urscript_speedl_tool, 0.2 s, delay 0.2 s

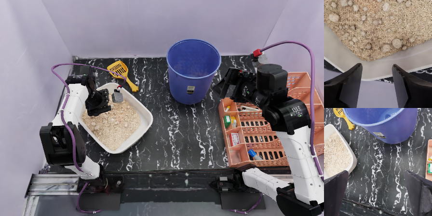R 220 598 432, -31 48 82, 92 38 13, 86. L -307 830 486, 12 98 18, 24 14 -96, 44. Camera 972, -1 86 51, 100 1 0

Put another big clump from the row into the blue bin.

speedl(in_tool([0.000, 0.000, 0.000, 0.00, 0.00, 0.00]), a=5) # right
rq_move(0) # right
speedl(in_tool([-0.015, 0.051, 0.066, -0.20, -0.02, -0.04]), a=5) # left
rq_move(121) # left
